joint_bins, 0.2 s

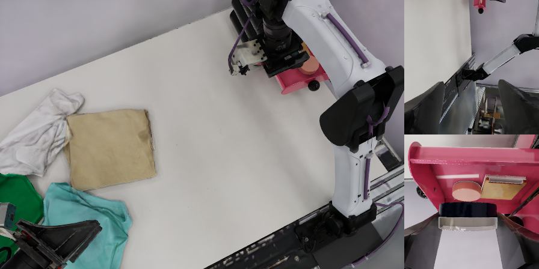R joints 0 130 131 -94 16 -83, 418 -382 160, -4 -28 -96, 100 -9 -2, 64. L joints 14 61 40 -25 70 -35, 236 193 213, 46 -85 -25, -2 -29 96, 63. Camera 145 7 751, 29 -14 -95, -44 -90 0

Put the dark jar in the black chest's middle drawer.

125 120 104 150 127 124 155 128 128 128 128 128 128 192
